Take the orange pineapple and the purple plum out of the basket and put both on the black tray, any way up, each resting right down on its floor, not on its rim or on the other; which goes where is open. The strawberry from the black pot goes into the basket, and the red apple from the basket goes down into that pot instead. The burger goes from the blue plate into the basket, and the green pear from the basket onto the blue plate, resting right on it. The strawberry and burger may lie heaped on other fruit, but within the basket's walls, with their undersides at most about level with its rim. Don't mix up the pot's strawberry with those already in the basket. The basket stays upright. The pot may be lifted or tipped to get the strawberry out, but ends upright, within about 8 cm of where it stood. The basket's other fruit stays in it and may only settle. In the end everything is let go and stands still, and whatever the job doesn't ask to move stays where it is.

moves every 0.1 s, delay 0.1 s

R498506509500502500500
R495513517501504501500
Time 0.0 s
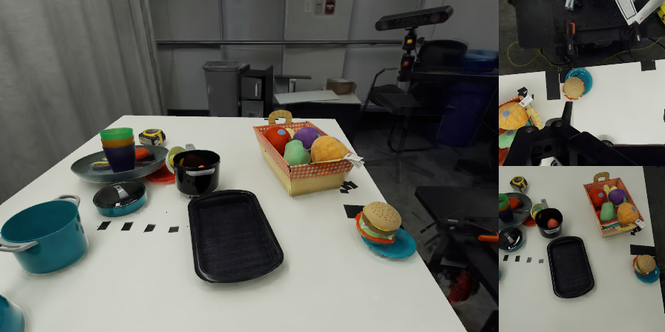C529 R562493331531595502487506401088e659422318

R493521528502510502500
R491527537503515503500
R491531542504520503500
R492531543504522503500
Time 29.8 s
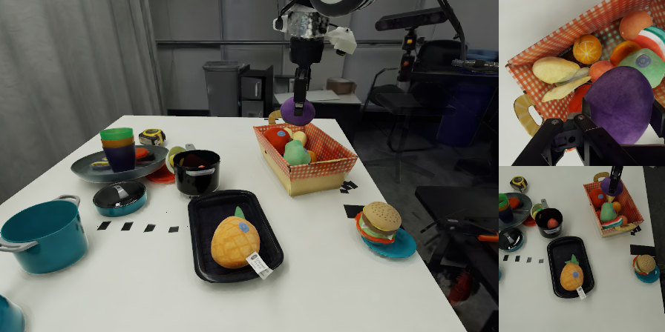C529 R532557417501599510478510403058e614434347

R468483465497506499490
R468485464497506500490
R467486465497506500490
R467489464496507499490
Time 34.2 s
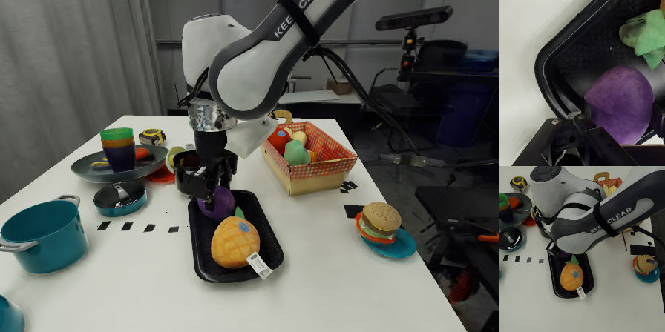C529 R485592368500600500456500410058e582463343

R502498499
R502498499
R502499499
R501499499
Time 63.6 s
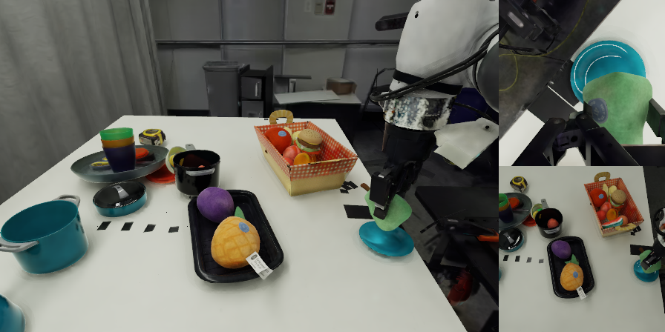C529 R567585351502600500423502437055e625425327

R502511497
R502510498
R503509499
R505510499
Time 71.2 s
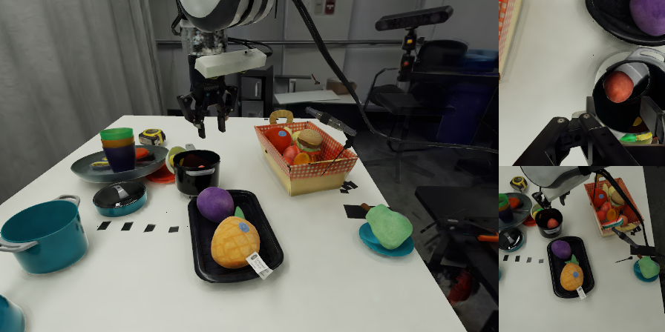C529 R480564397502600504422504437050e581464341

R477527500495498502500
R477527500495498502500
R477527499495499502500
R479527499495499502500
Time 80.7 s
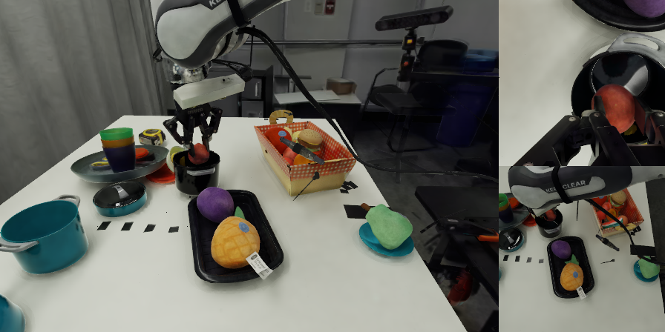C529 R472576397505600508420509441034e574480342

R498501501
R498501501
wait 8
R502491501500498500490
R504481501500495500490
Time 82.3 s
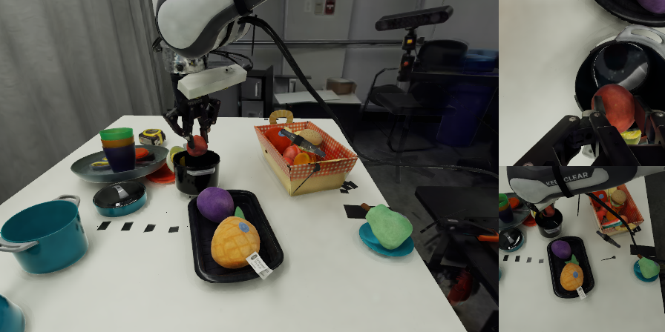C529 R472570400503599510428509431034e576476342

R556471496495478498490
R560478492495478498490
R561484490494477499490
R561488489494477499490
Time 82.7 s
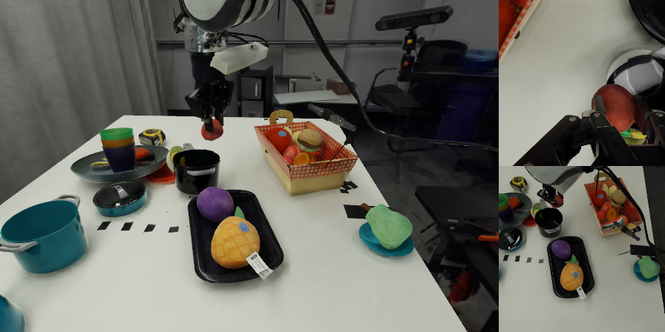C529 R483562404502600510446509417034e582462342

R562491489495477499490
R562493489495477499490
R561495488495477499490
R561497488495477500490
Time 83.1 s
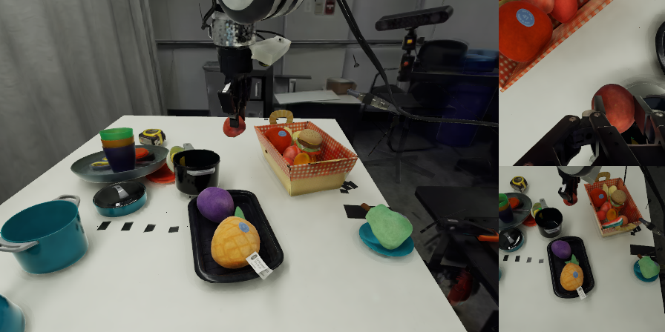C529 R496561406501600507467507406034e591451342

R560500488496477500490
R560502489496477500490
R559506488496476500490
R557508488496476500490
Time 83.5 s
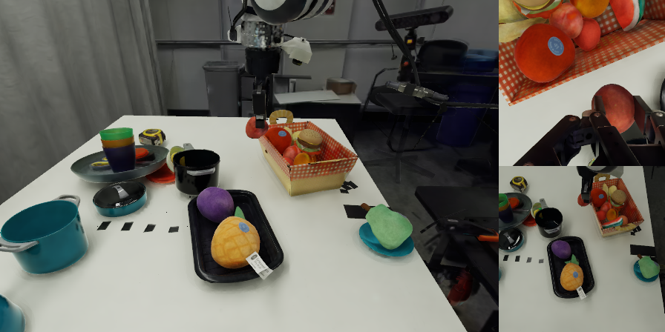C529 R510562407501600504491504401034e598444343

R554513488496477500490
R550517489497477500490
R542522488497480500490
R533523488497484500490
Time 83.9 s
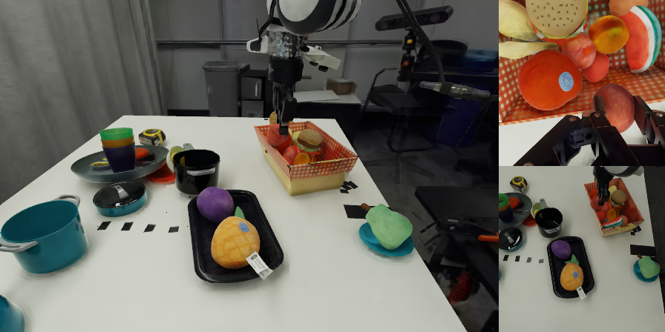C529 R523568409501600502515502401034e603441345

R525521487497488500490
R517519487498493501490
R511517488498496501490
R508517488
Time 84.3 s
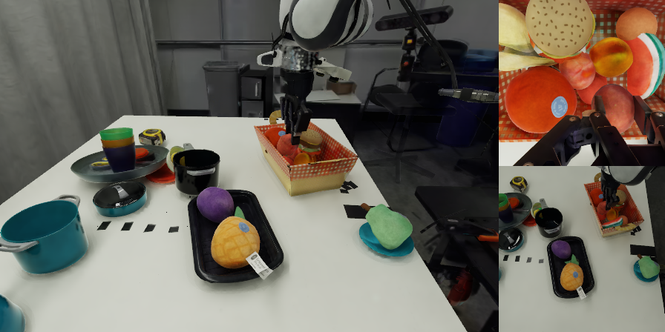C529 R529574409501600501527501404034e604441347

R507515489
R506512490
R507511489
R508510489
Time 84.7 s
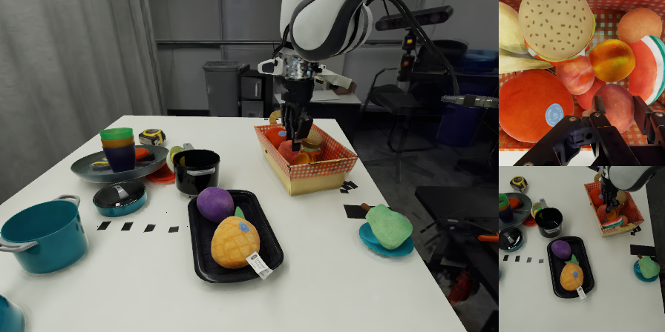C529 R529578408501600501529501404034e603442348

R509510488
R509509487
R509507488
R508504488
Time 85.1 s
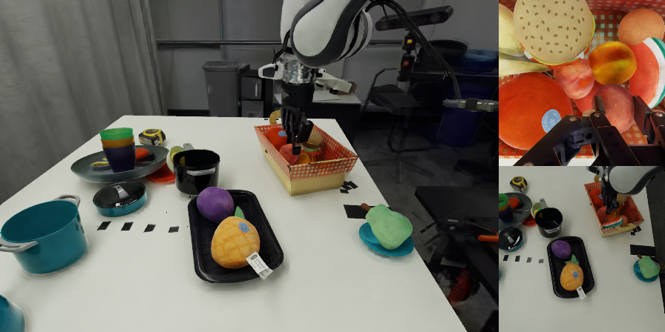C529 R530580408501600502529501404034e602443348

R507503489
R507502489
R507502489
R506501490
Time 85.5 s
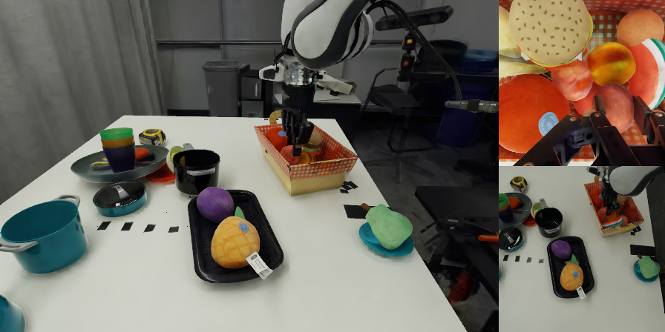C529 R530581408501600501529501404032e602443348

R505499492498501501470
R503496494499501501474
R502494496499501501474
R501494497500500501474
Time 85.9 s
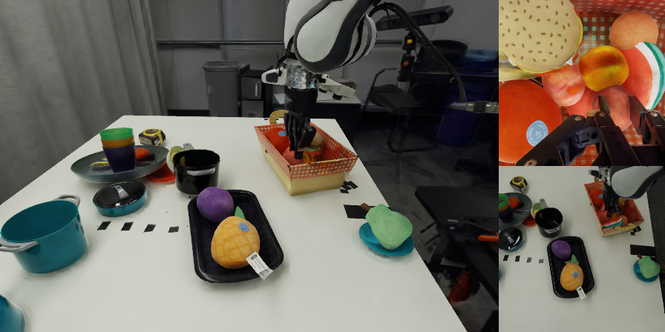C529 R531582406501600500528500404026e602443348

R501495498
R501498499
hold
hold
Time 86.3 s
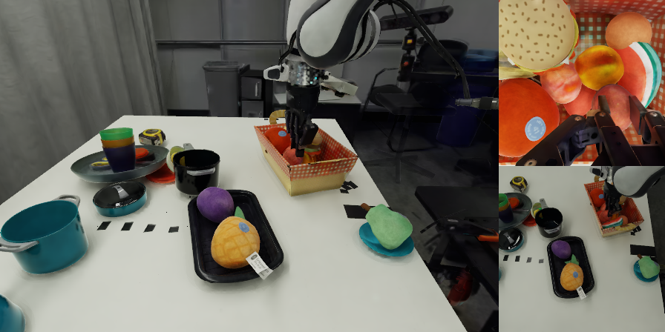C529 R532580405500600500528500404026e604442348

R499502501
R499502501
R498501501
R498501501
R498501501
R499501501
R499501501
R499501501500500500527
R499501501500500500527
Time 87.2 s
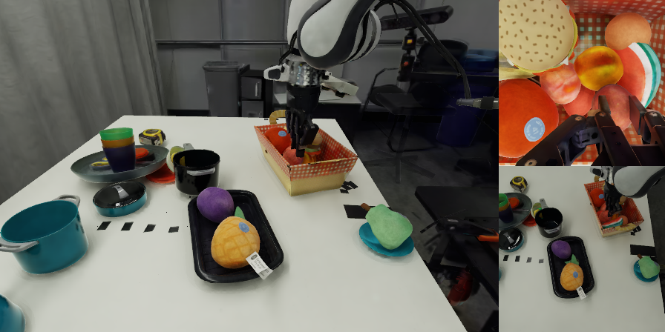C529 R532581405500600500529500404026e604441348

R499501501500500500527
R499501501500500499518
R499501501500500499505
R499501501
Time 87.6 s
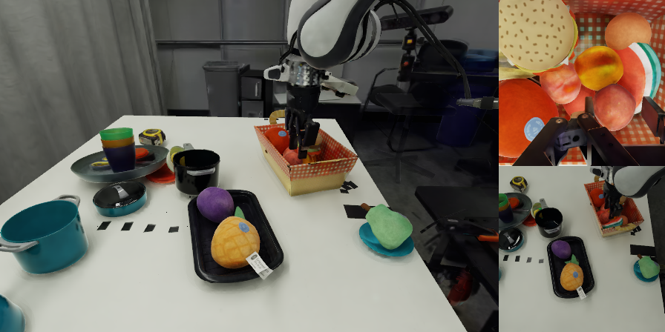C529 R532581405500600500529500404052e604441348

R499501501
R499501501
R499501501
R499501501
R499501501
hold
R503491498
R506480496
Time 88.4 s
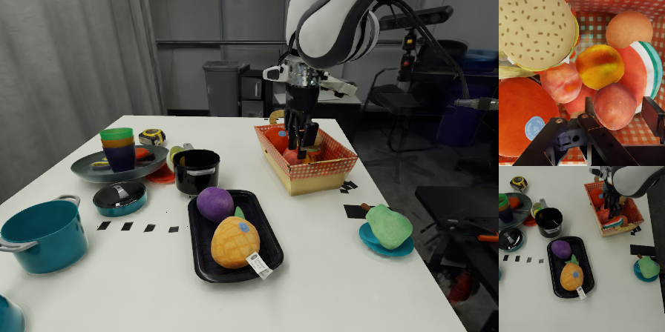C529 R531581405500600500529500404052e603442348

R504473502502496501500
R503467507504491503500
R501467514507484505500
R500471519509479505500
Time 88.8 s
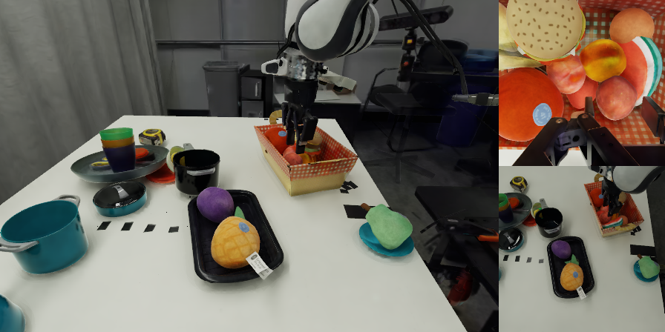C529 R530576406499600501533501406052e605441347

R500476522510477506536
R501481524510476507536
R502483524510476507534
R502484522510475507522
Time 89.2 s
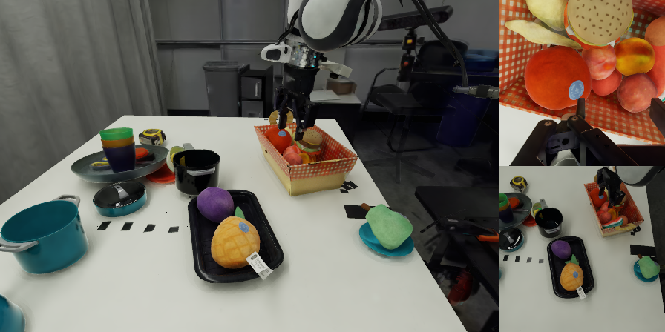C529 R527571413492599508553511416073e607439347

R502484519510476507510
R503485515509479507500
R504486510508482506500
R505488507506486505500
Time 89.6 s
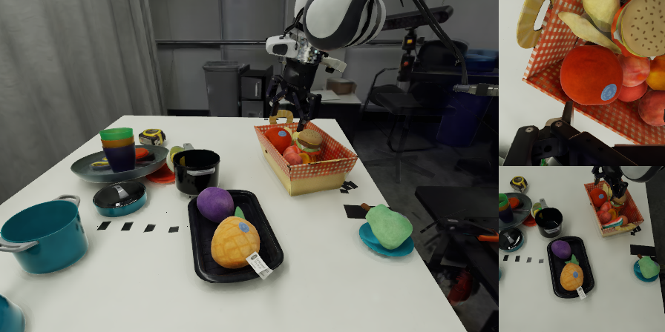C529 R525568421483598514570522432088e609439350

R505488504505489504500
R505489503504491503500
R504489503504492503500
R504489503504492504500
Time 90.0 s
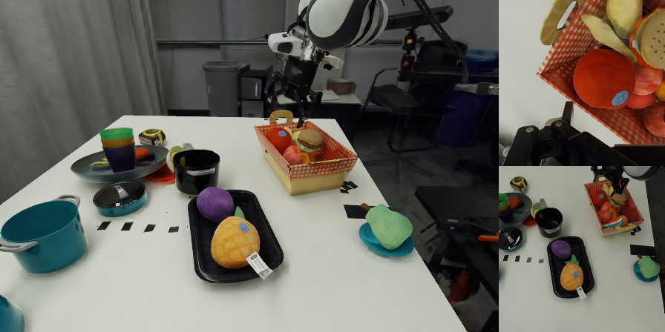C529 R524567424479597516576526441088e610439352

R504489504503493504500
R505490502502495503500
R505492499501497503500
R504492497501499503500
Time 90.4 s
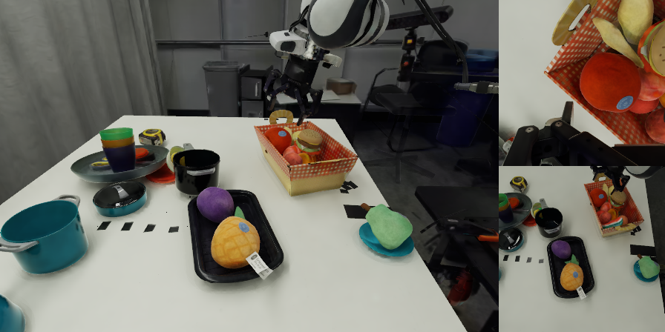C529 R524566426477596516580528446088e611439353

R503492496501499503500
R504492496
R504492496
R506493496
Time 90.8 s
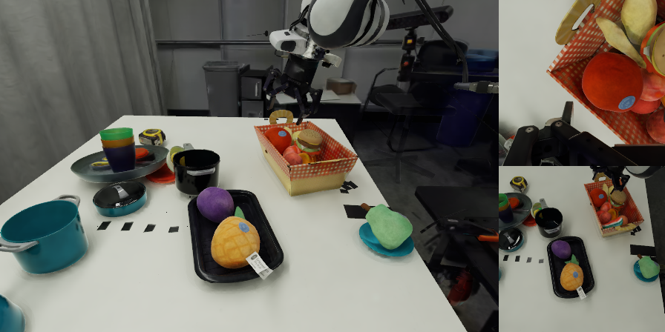C529 R523565426476596517580529447088e611439353

R507494496
R506496496
R503497497
R501499498
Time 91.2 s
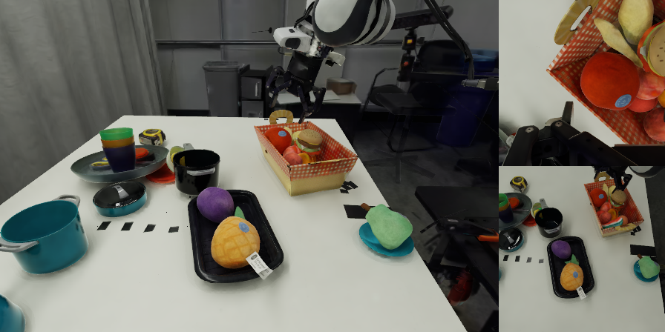C529 R525564426474595517579531448088e613438352

hold
R498502501
R498502501
R498502502
R498502502
R498502502
R498502502
R498502502
R498502502
R494510506499500498500
R490517511497500496500
R488527513496500493500
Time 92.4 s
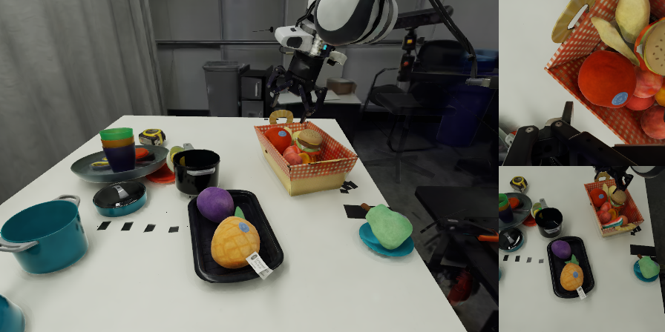C529 R525564425475595517580530448088e613438352

R487532515495499492500
R488531515496499492500
R489529513498499493500
R492524511499499495500
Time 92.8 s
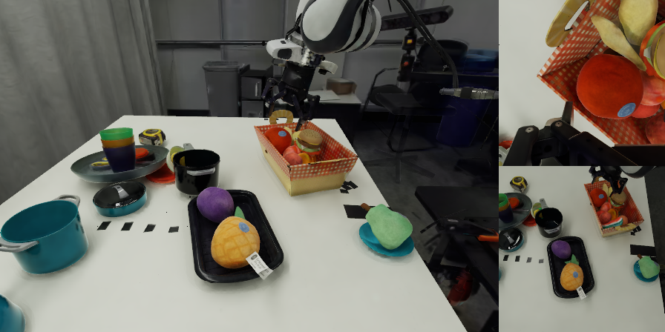C529 R523572427479597511581524446088e608443356

R494519509500499496500
R496514507501499496500
R497510506501499497500
R498508505502499497500
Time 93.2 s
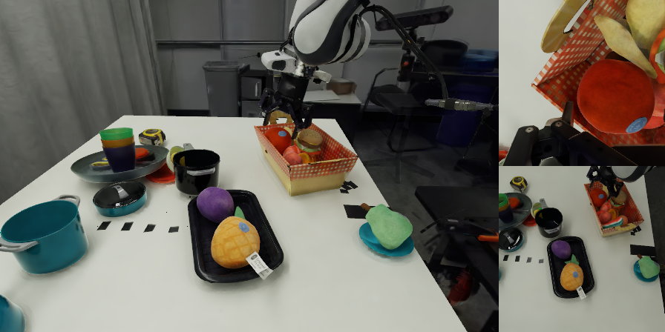C529 R521578428480598510581522446088e605447359

R499508505502499497500
R499510504502499497500
R499510504502499497500
R499508505502499498500
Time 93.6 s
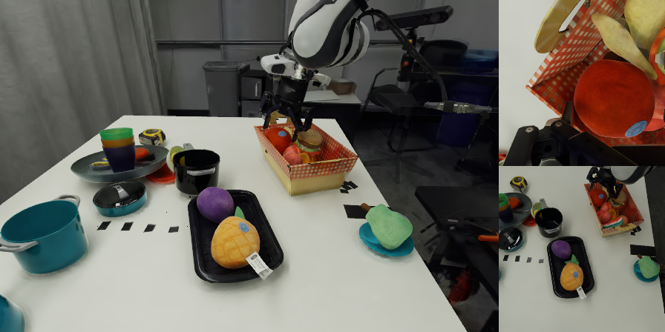C529 R522580427481598509581521446088e605448360

R498505506503499498500
R498503507503499498500
R498502506503499498500
R498501506502499498500
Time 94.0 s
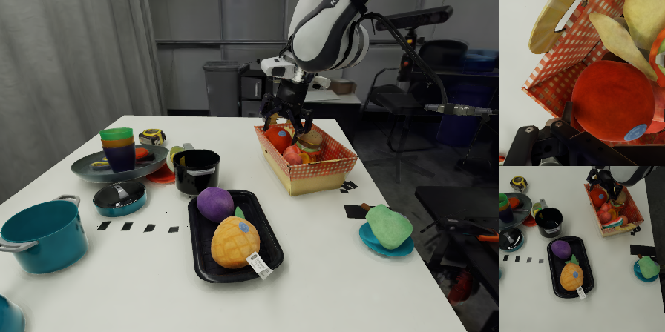C529 R522581427481598509582521446088e604448360

R498502505
R499502504
R500502502
hold
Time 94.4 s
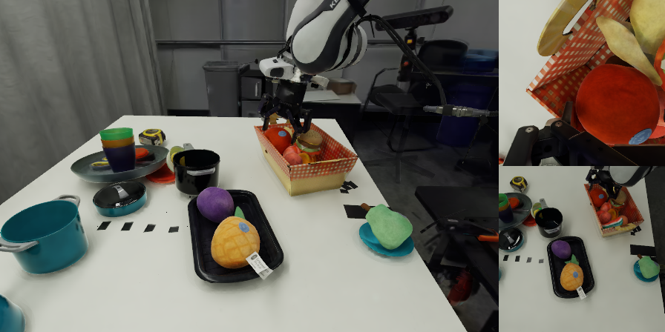C529 R521581429482598511583521448088e603449360

hold
hold
hold
R501499499
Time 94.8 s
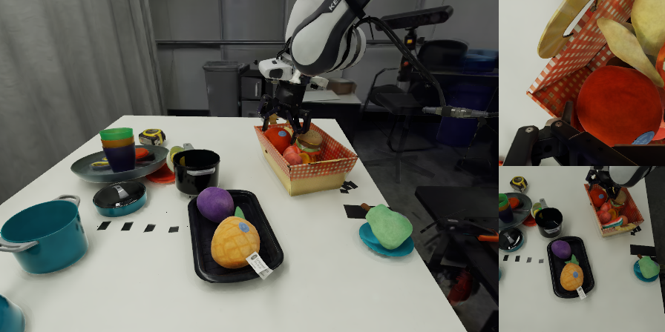C529 R521582429482598511582521447088e603450361

R501499499
hold
hold
hold
hold
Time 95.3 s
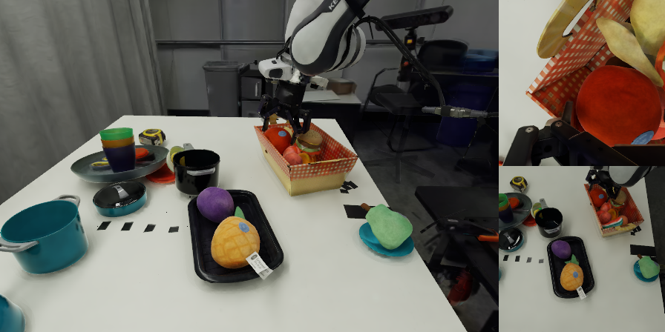C529 R521582429483598511582520447088e603450361

R501499500500500500460
R501499500500500500460
R501499500500500500460
R501499499500500500460
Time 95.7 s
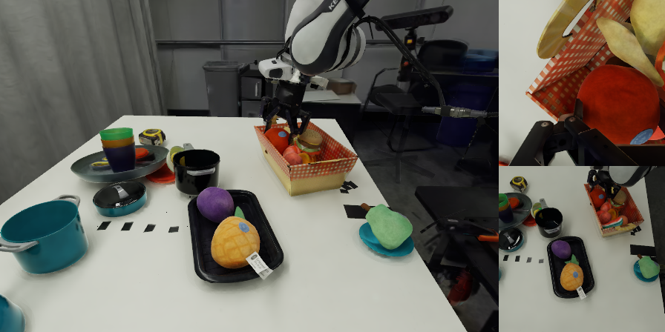C529 R521582429483598511582520447070e603450361

R500499499500500500460
R500499499500500500460
R500499499500500500460
hold
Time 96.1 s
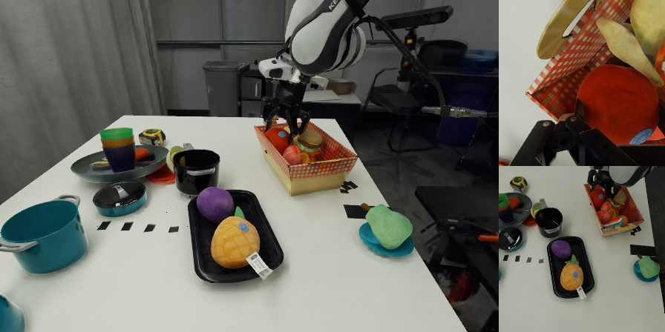C529 R521582429483598511582520447069e603449360

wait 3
R502490497
R504482496
R505471495
R506462494
R504458496
R502457498
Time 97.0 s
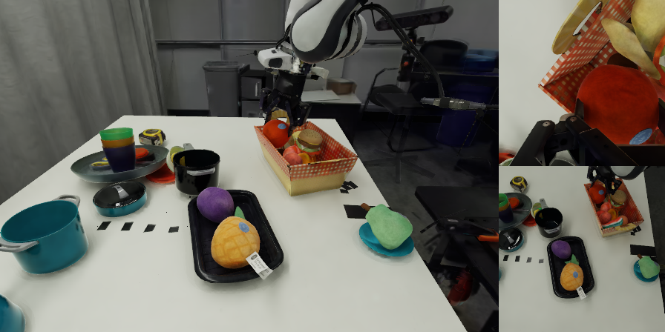C529 R521574429483598511582520447069e605446359

R503470498
R503484498
R504496498
R504502498
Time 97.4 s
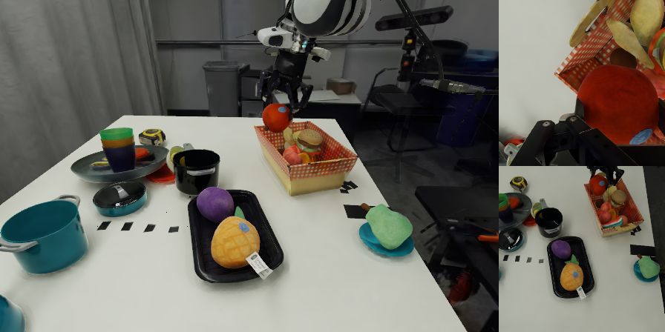C529 R520564429483598511582520447069e608442356

R504504498
R504504499
R503503499
R502502500
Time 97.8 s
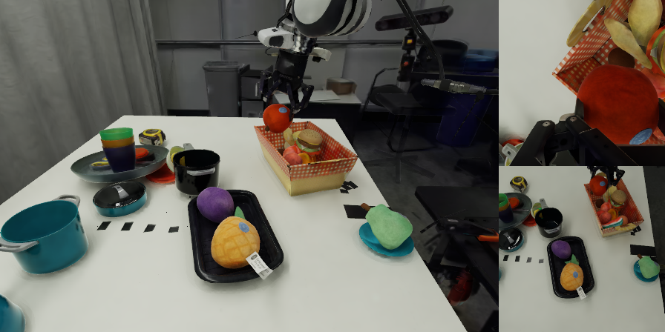C529 R521565429483598511582520447069e609442355

hold
hold
R500499502
R500499502
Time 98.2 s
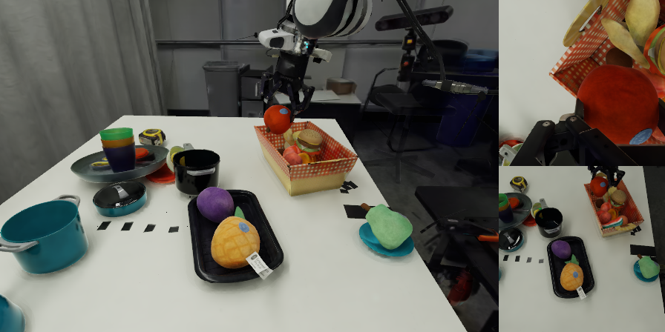C529 R521565429483598510582520447069e609442355

hold
hold
hold
hold
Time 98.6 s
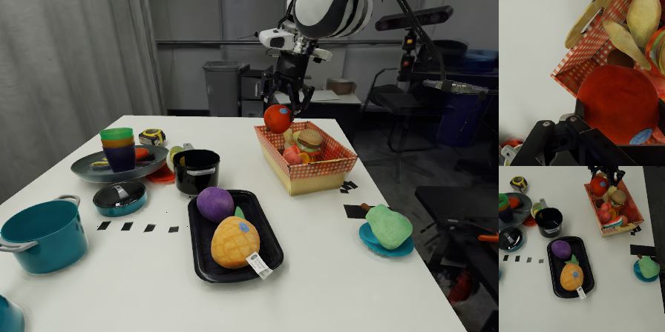C529 R521565429483598511582520447069e609442355

hold
R494493494
R489486490500501499490
R477483483499503499490
R467481477497505498490
R460484474496506496490
R456487476496507496490
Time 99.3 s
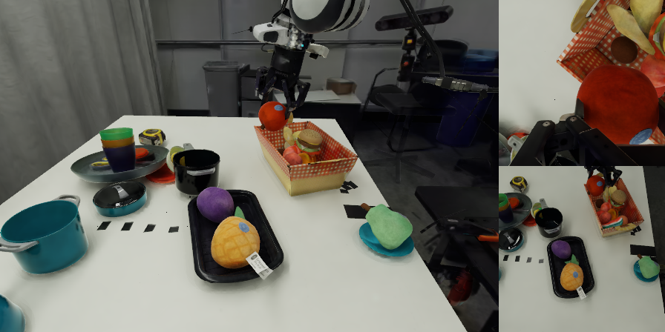C529 R516561425483598511581520444069e608441353

R454492478497507496490
R453498481497507496490
R453504483497507495490
R452508484497507495490
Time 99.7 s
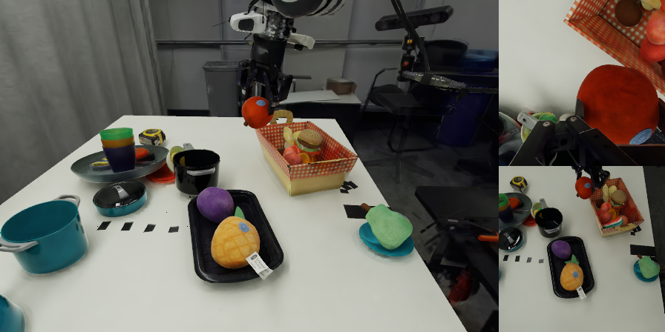C529 R505556416486599509577516439069e604442351

R451510484497507495490
R450511484497507495490
R450513483497508495490
R450515483497508495490
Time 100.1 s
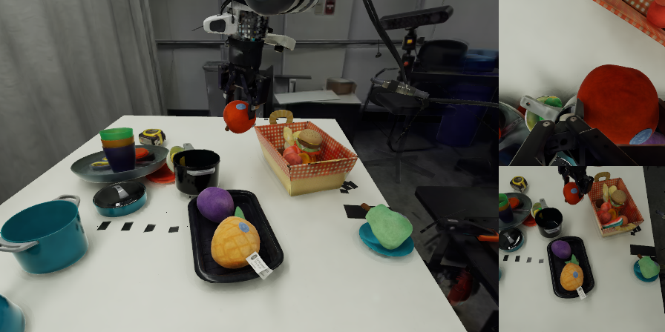C529 R494557409490599506573511433069e597448350

R450518483497507495490
R451521483497507495490
R452526484498507496490
R454530484498507496490
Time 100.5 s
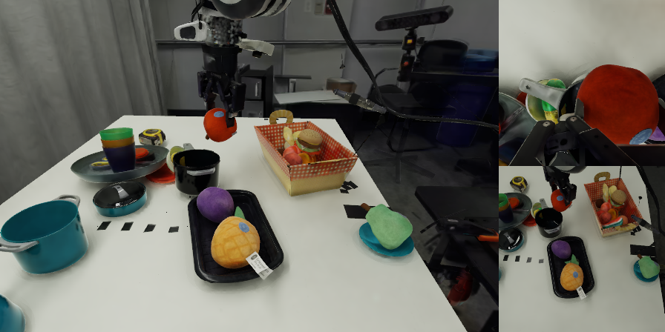C529 R483560402494600504568507427069e589458350

R459537486498507496490
R463542488497506496490
R471544492498505496490
R478542496498504497490
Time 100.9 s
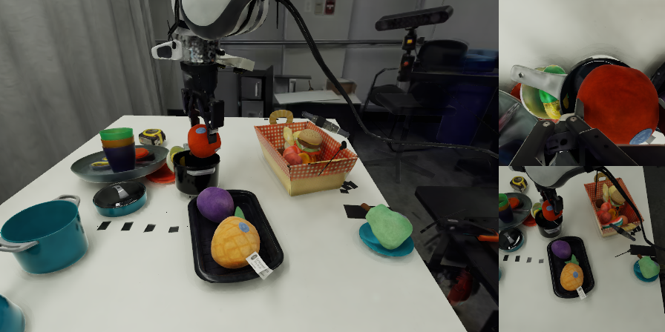C529 R474569398498600502563503423069e582470351

R483537497498504498490
R487525497499503498490
R490519496
R491515494
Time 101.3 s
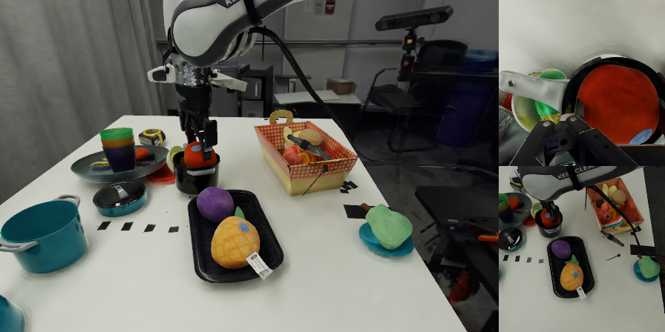C529 R471579399500600501561501420069e578481352

R492515493
R493515493
R492514493
R492515494
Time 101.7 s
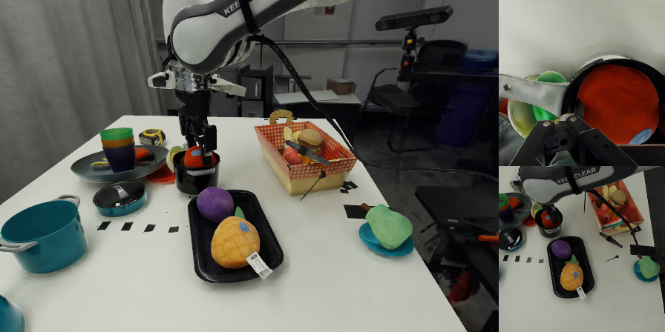C529 R471582398500600501560500420069e577483352

R492515494
R493516494
R492513494
R491511495
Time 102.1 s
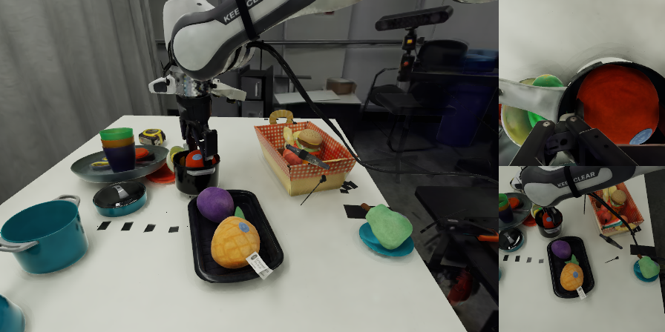C529 R472585398501600500560499420069e577485352

R490508495
R490507495
R490507495
R490507495
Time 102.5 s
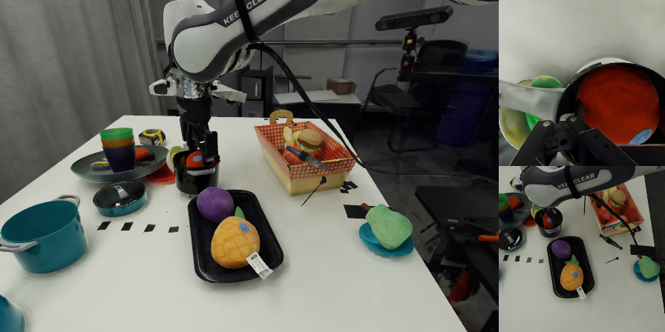C529 R472586398501600500560499420069e577486352

R491505496
R491502497
R493497499
R495493500
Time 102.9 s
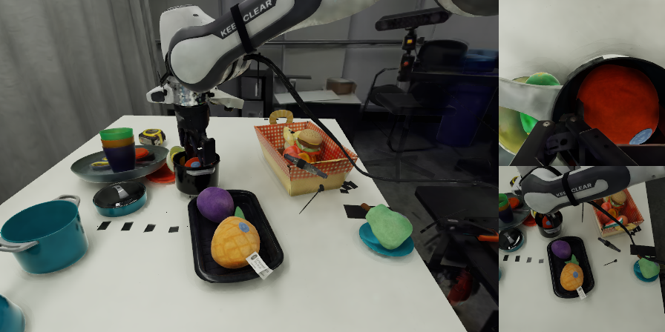C529 R470589397502600501560500420069e576489351

R499494500
R501496500
R502498500
R503500499
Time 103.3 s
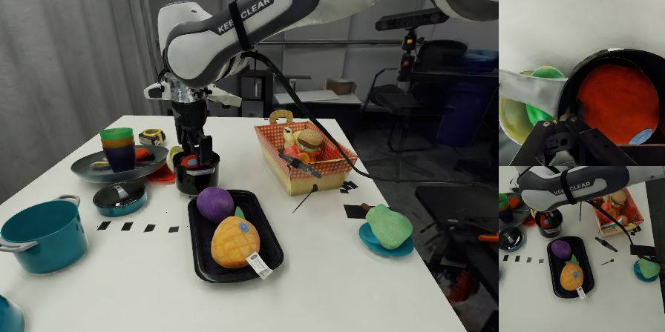C529 R469587397501600501560500420069e575490351

R502500500
R502500500
R502500500
R502500500
R502500500
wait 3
R501500499
R501500498
R501499498
hold
